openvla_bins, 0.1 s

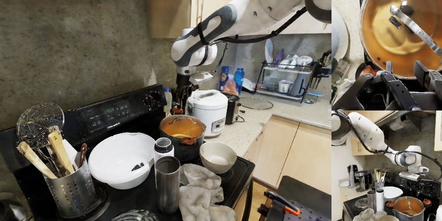R 79 -27 811, -3 86 51, -68 35 -64, 34. Camera 542, -2 -91 -42

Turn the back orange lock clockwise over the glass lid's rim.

127 126 132 130 116 121 110
